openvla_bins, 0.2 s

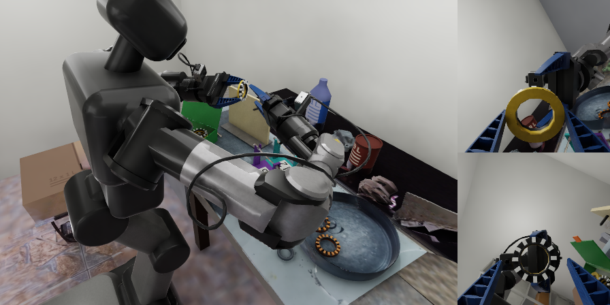R 79 -171 834, -52 -68 52, 28 44 85, 75. L 37 -193 862, 81 12 -57, -36 87 -33, 63. Camera 659, 0 -79 -62

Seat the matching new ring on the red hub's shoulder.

123 125 131 128 129 128 192 128 128 128 128 128 128 133
